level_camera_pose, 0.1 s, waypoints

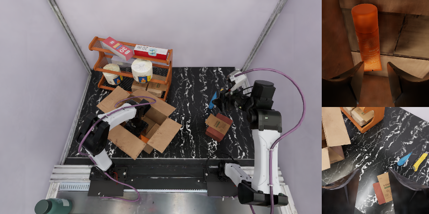R 243 625 418, -52 43 74, 82 0 57, 49. L -135 930 373, -12 99 -6, 55 12 83, 44. Camera 975, -2 86 51, 100 2 0
R561656355448543574582500557049 L466733343488599494555512583044

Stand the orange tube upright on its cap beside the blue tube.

R561655355450542575583499556049 L465733343485599493554514583044
